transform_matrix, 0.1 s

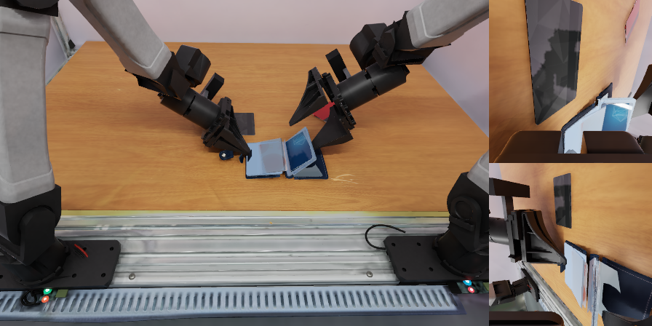R 227 -104 71, -1 80 -59, -2 -59 -80, 74. L 239 5 14, -7 -81 -58, 4 -58 81, 0. Camera -196 31 425, 70 -3 -71, -3 -100 2
right matrix: 1.000 -0.024 -0.008 0.227 -0.008 -0.594 0.804 -0.104 -0.023 -0.804 -0.594 0.071; gripper: 0.074
left matrix: 0.997 0.036 -0.073 0.239 -0.038 -0.582 -0.812 0.005 -0.071 0.812 -0.579 0.014; gripper: 0.000

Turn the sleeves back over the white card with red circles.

right matrix: 1.000 -0.032 -0.002 0.228 -0.018 -0.626 0.779 -0.096 -0.026 -0.779 -0.626 0.078
left matrix: 0.998 0.043 -0.045 0.246 -0.010 -0.609 -0.793 0.009 -0.061 0.792 -0.608 0.007; gripper: 0.002
